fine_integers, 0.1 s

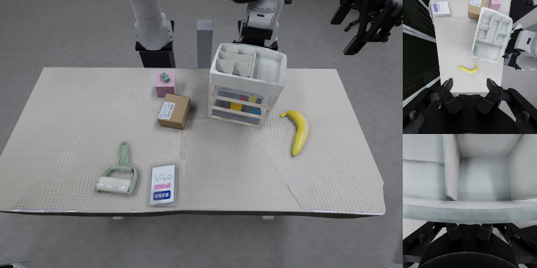R 288 143 106, 37 -10 -92, -24 -97 0, 62. L 485 258 395, 0 0 -100, -100 3 0, 85. Camera 841 -27 659, -45 0 -89, 0 100 0
28822,14278,10551,30090,-3587,6049,6245,48521,25813,39488,21913,-22501,85,8491

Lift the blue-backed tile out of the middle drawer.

29225,15031,10112,30002,-3815,6326,6233,48515,25815,39478,21916,-22505,90,8489
